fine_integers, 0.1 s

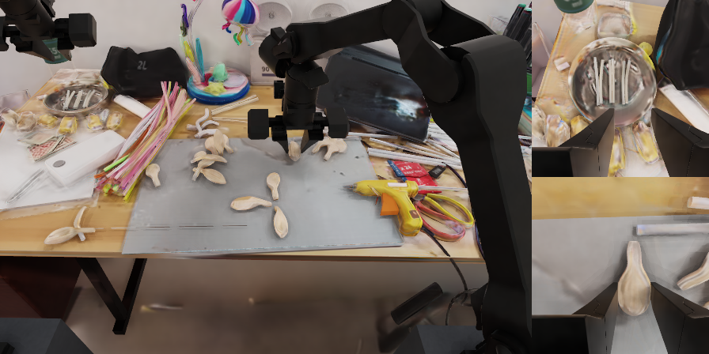R 419 -91 19, 18 -1 -98, 4 -100 2, 25. L 544 395 145, 49 9 -87, 19 -98 0, 28. Camera -122 -27 456, 72 -1 -69, 1 -100 2
41856,-9111,1886,31117,629,2793,2472,54422,39468,14512,-29745,-2858,-7977,2807

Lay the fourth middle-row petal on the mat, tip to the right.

41822,-9129,2371,31128,610,2764,2322,54426,39452,14529,-29743,-2844,-7989,2797
